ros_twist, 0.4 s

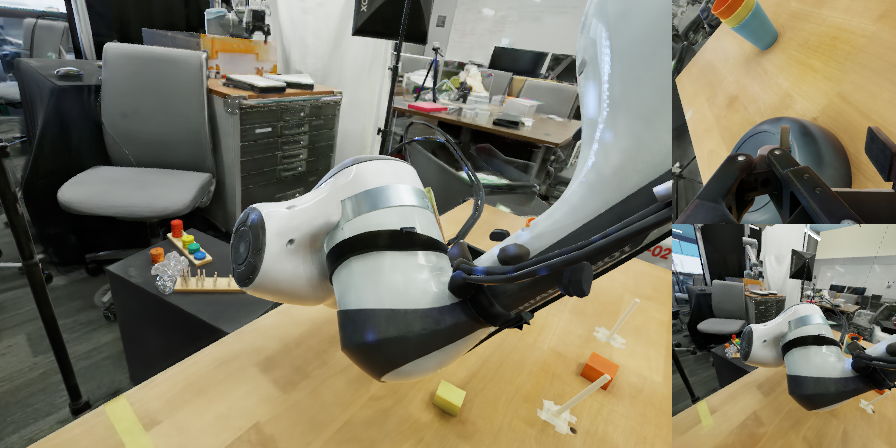R 633 -11 107, -8 -88 -47, -69 39 -61, 59. Camera 421 425 435, 63 -63 -46, -67 -74 10

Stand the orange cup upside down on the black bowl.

twist: {linear: {x: -0.007, y: -0.091, z: 0.027}, angular: {x: -0.16, y: -0.66, z: -0.23}}
gripper: {position: 0.059}
